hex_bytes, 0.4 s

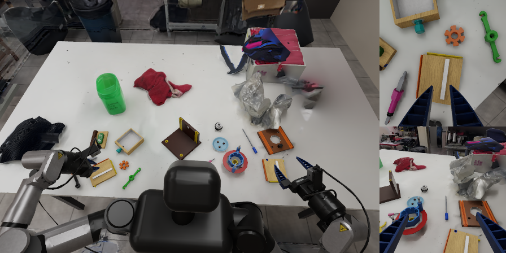R 398 812 352, -33 26 91, 94 1 34, 102. L -447 935 395, 23 93 30, 65 8 -75, 25. Camera 1051, 0 83 55, 100 0 0

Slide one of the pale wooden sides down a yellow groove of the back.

80080080080080080000079D7FA8A177E73289FC27
